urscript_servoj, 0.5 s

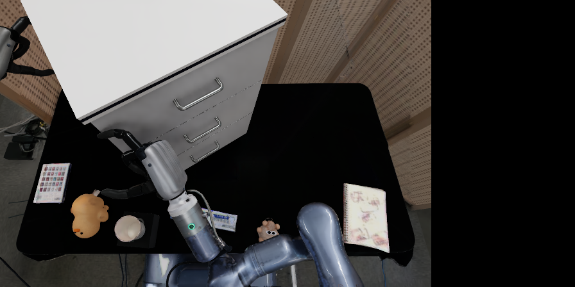R joints 74 -114 31 -99 -64 89 -8, 339 158 481, -13 96 23, 86 -1 51, 93, tips -12 80 135, -17 157 142, -21 85 84, -35 80 71, -51 87 61. L joints -48 -65 -10 -42 82 62 -47, 626 358 461, 56 -50 -67, 74 -7 67, 90, tips -18 82 134, -12 158 137, 6 84 83, 22 84 71, 39 90 64. Camera 218 -34 886, 38 -1 -93, 0 -100 1
servoj([1.2860, -1.9948, 0.5335, -1.7301, -1.1257, 1.5531, -0.1371]) # right
rq_move(8) # right
set_thumb([-0.012, 0.080, 0.135]) # right
set_index([-0.017, 0.157, 0.142]) # right
set_middle([-0.021, 0.085, 0.084]) # right
set_ring([-0.035, 0.080, 0.071]) # right
set_little([-0.051, 0.087, 0.061]) # right
servoj([-0.8317, -1.1259, -0.1700, -0.7355, 1.4381, 1.0778, -0.8139]) # left
rq_move(12) # left
set_thumb([-0.018, 0.082, 0.134]) # left
set_index([-0.012, 0.158, 0.137]) # left
set_middle([0.006, 0.084, 0.083]) # left
set_ring([0.022, 0.084, 0.071]) # left
set_little([0.039, 0.090, 0.064]) # left

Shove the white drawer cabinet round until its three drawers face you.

servoj([1.3274, -2.0032, 0.5456, -1.7003, -1.0794, 1.5487, -0.1623]) # right
rq_move(2) # right
servoj([-0.8528, -1.1328, -0.1681, -0.7223, 1.4415, 1.0555, -0.8235]) # left
rq_move(0) # left
set_thumb([-0.018, 0.083, 0.133]) # left
